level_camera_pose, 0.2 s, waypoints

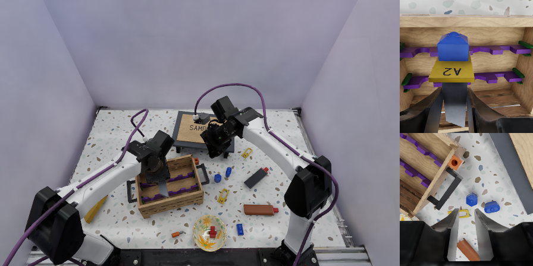R 61 692 454, -44 87 20, 60 12 79, 21. L -131 746 365, 0 94 34, 97 -9 24, 28. Camera 871, 2 78 62, 100 -2 0
R515673363456587520560512579021 L467686341500594534597491524028

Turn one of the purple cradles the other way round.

R515673363456587520559512580022 L467692341495596528596497527000
